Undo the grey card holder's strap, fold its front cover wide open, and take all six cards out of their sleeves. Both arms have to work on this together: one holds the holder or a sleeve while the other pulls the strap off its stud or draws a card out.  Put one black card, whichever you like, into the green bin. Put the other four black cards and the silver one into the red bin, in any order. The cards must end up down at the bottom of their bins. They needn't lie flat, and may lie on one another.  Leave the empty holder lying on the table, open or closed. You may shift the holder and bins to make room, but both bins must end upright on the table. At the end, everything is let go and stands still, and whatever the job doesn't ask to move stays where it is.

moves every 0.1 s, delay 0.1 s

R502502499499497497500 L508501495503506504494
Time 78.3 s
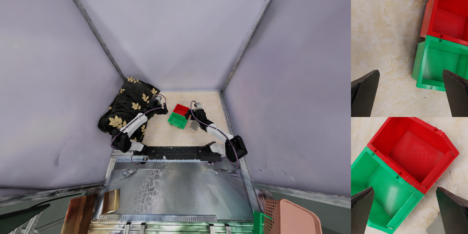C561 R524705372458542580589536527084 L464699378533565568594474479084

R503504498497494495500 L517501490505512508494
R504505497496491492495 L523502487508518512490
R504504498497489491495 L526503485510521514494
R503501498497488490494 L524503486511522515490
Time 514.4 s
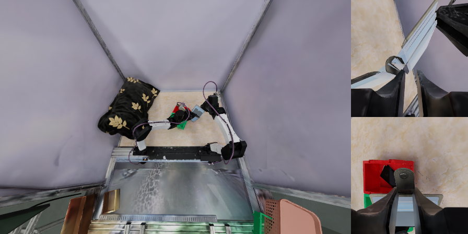C561 R553683380496562578580549464020 L538693363576521562544413475015

hold
hold
hold
hold
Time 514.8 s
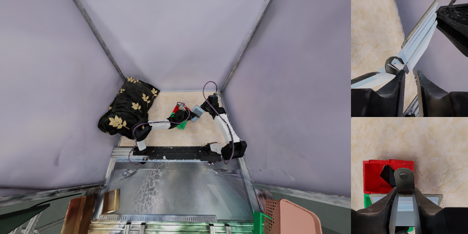C561 R553683380496562578580549464020 L538693363576521561544414475015

hold
hold
L499501499500500501495
L499501500500500501495
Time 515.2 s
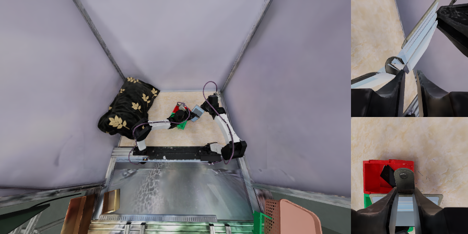C561 R553683380496562578580549464020 L538693363576522561544414476014

L498502500500500501494
L498501500
L498501500
L498501500
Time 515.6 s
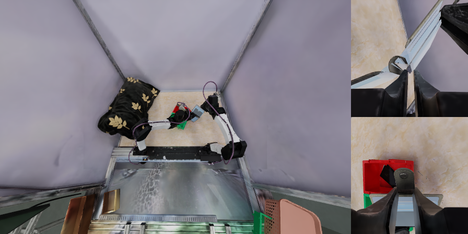C561 R553684379496563578580549464020 L538694363576523561545414476007

L498502500501500499495
L498502500501500499495
L498501500
hold
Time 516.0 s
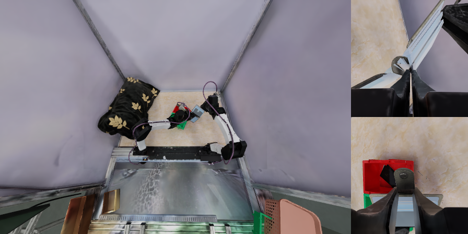C561 R553684379496563578580549464020 L538694363575523561546414476001

hold
hold
hold
hold
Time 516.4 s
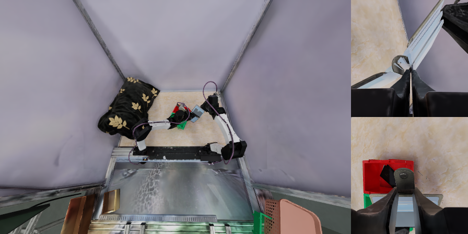C561 R553684379496563578580549464020 L538694363576522561545414476001

hold
hold
hold
L499501500
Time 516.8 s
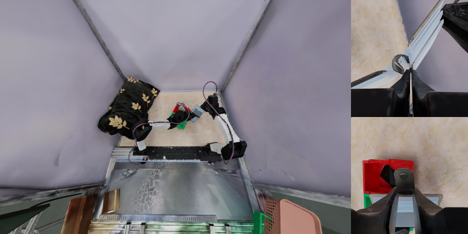C561 R553684379496563578580549464020 L538694363576522561544414476001

L498502498
L497502497
L496503496
L495504495
L494505493
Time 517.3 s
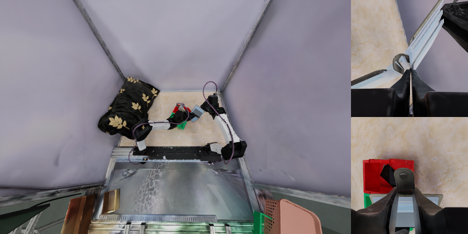C561 R553684379496563578580549465020 L537695363576520562543413475001

L493506492
L492506490
L492504490
L492503491
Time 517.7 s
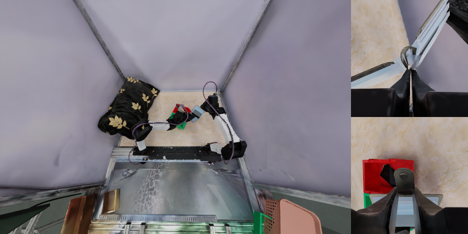C561 R553684379496563578580549465020 L536697361577520561543413475001

L494501494
L495499496
L497498497
L497498497
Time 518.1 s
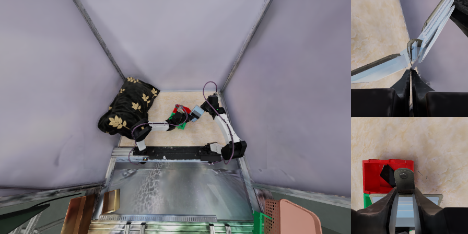C561 R553684379496563578580549464020 L535698360577521561543414475001

L497497497
L497498497
L497498498
L498499498
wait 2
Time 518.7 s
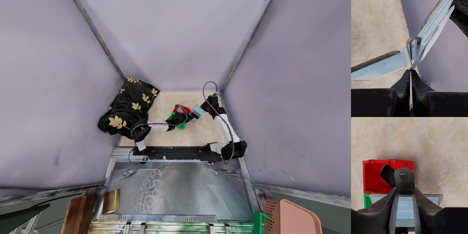C561 R553684379496563578580549464020 L534697360576522562545414475001

hold
hold
hold
hold
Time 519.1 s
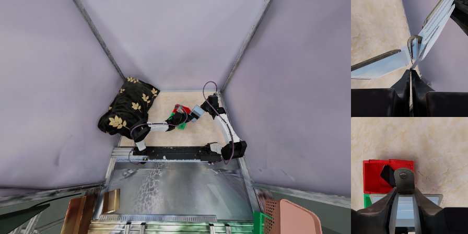C561 R553684379496563578580549465020 L534697360575522562545414476001

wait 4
L502498500500500499509
L502498501500500500509
L502498501500500500508
L502498502
L503498503
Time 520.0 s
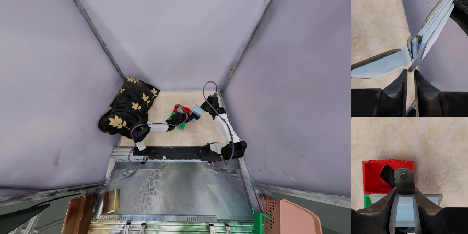C561 R553684380497562578580549464020 L534697360575522562545414476009

L504497504
L505496505
L506496506
L506496507
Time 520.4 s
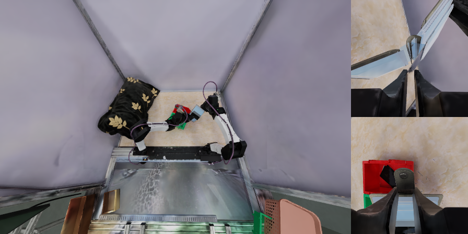C561 R553684380497562578580549464020 L534697360575522562545414476009

L507497508
L506498507
L505499507
L505500506
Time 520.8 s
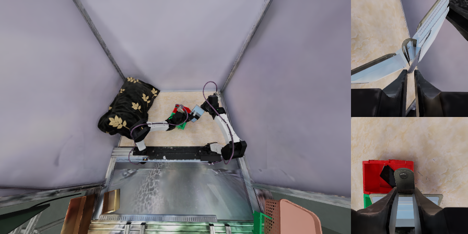C561 R553684380497562578580549464020 L535696360575522562545414476009

L505500506
L505500505
L505500505
L505501504
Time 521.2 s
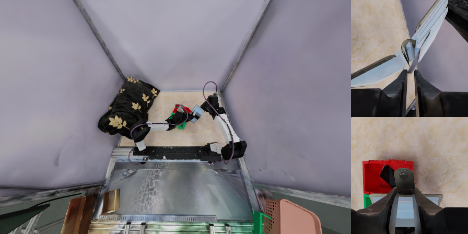C561 R553684380497562578580549464020 L535695361575522562545414476009

L504502503
L502503502
L500503501
hold
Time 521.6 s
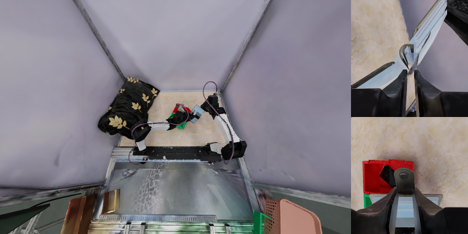C561 R553684380497562578580549464020 L536696361575522562545414476009

hold
hold
hold
L500500500505504497500
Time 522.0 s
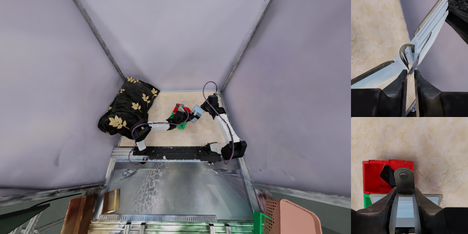C561 R553684380497562578580549464020 L536696361575522562545414476009

L500500499510506495500
L499500498514509494495
L498501495516510494495
L499500495513509495495
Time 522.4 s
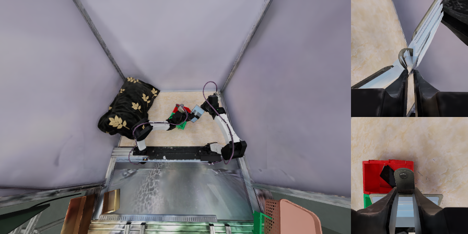C561 R553684380497563578580549464020 L536695362580512559539415465005

L499501495510506497495
L499502495506504499500
L498503495504502500500
L495507494
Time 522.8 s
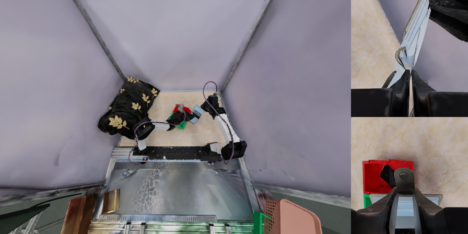C561 R553684380496562578580549464020 L537694361583504555533416456002

L493509492502501501500
L492509489501501502504
L491510488
L491510486
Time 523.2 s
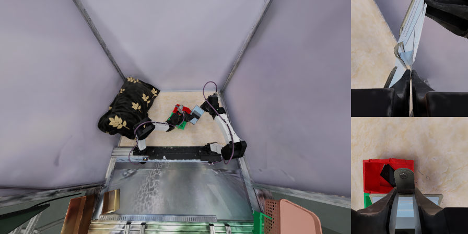C561 R553684379496563578580549464020 L536695360585501553531417453001

L489510486499499503500
L488509486499498503500
L488507487499498502500
L489505489499498502500
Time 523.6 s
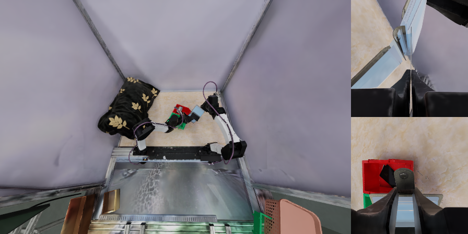C561 R553684379497563578580549464020 L533697356585502553531417453001

L491502489
L493496488
L493492487
L493490488
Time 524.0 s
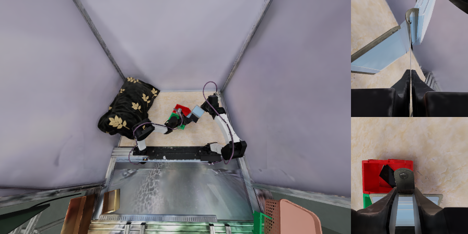C561 R553684379497563578580549464020 L531701354585505553534418455001

L495490491
L496491494
L497491496
L497492496
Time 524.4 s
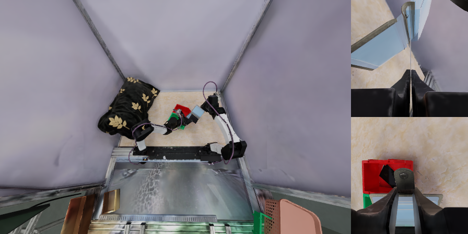C561 R553684379497563578580549464020 L531700353585505553533418454001

L497492496
L497492496
L498492496
L499495497
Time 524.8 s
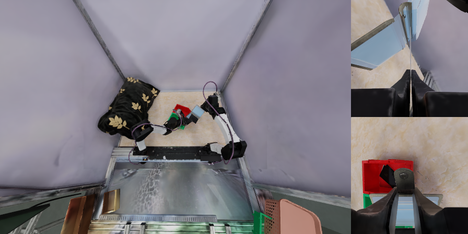C561 R553684379497563578580549464020 L530698352584503554533417454001

hold
L499504500
L499505500
L500504500
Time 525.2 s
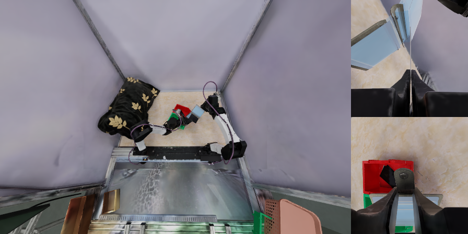C561 R553684379497563578580549464020 L530697352584503554532418454001

L500503500
L500503500
L500503500
L500503500
L500503500
L500503500
L486499499500501504490
L472495498500503508500
L459490497501505510500
L468485499502504507500
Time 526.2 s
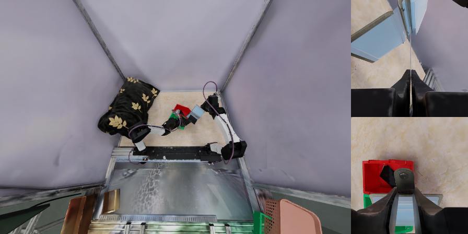C561 R553684380497563578580549464020 L524697351584508553537419454001

L468489497502505508500
L468501493500507511500
L459506493498508515500
L467502496499506511500
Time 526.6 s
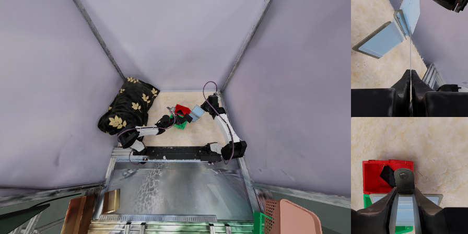C561 R553684380497563578580549464020 L513691351585511551540423450001

L468500497499508512500
L467506498499510516500
L471510500498509515500
L475504510500510516500
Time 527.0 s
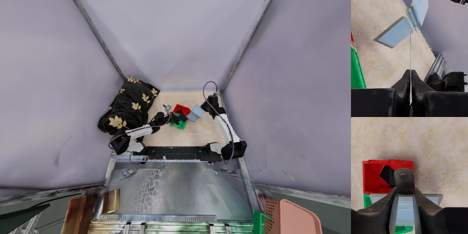C561 R553684380496563578580549464020 L501691352585521548547428449001

L484500515501513517500
L493505527501514520500
L498514536501513522500
L503522527499513520500
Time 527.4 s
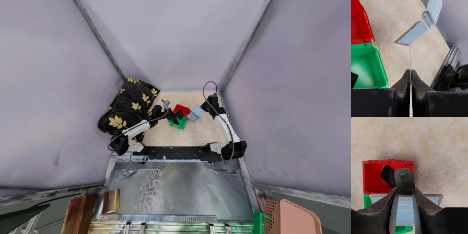C561 R553684380496563578580549464020 L498688361584533543553439442001

L504526526498513520500
L504522529499512519500
L505515531500511516500
L505516534500511517500
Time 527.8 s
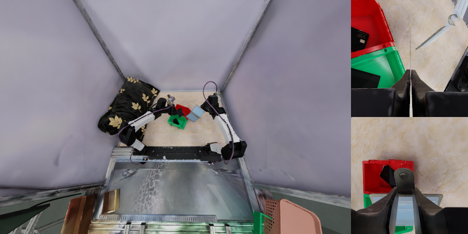C561 R553684380496563578580549464020 L501694372580548535558449436001

L503519533499511518500
L503517531499510517500
L502521532499510517500
L500524532499509519500
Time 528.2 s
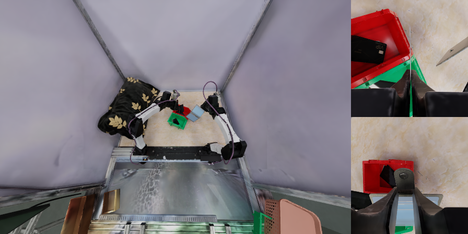C561 R553684380496563578580549464020 L504698383575559529559460430001

L498522529499508517500
L496530526499506516500
L493538521497505515500
L493545516497504512500
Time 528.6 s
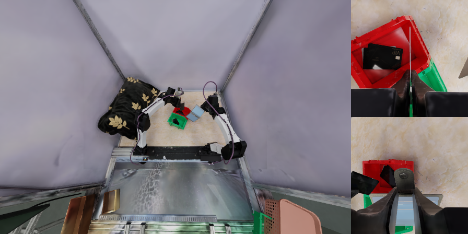C561 R553684380496563578580549464020 L506703392568569524558470424001

L494547511497502508500
L492543504497501505500
L494536503
L497530507
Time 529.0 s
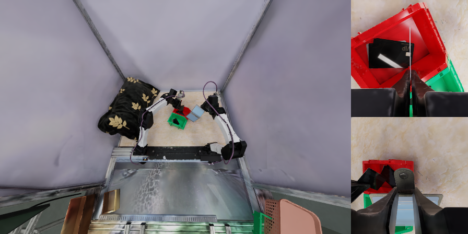C561 R553684380496563578580549464020 L504715392563575520558472424001

L499526509
L499524509
L499521509
L499519508
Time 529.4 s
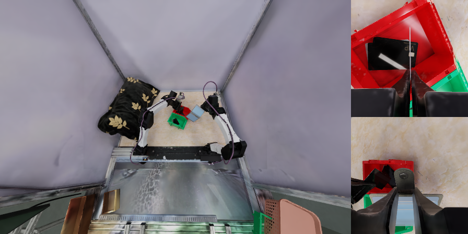C561 R553684380496563578580549464020 L504720392563575521558472423001

L498518508
L498519507
L497521506
L497520506
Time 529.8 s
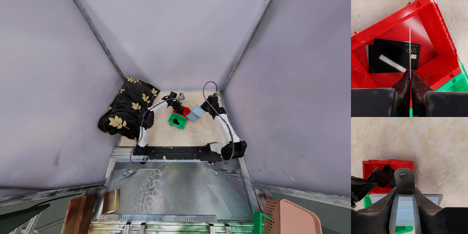C561 R553684380496563578580549464020 L505722393564574521558473423001

L497517506
L498513506
L498511506
L497511505
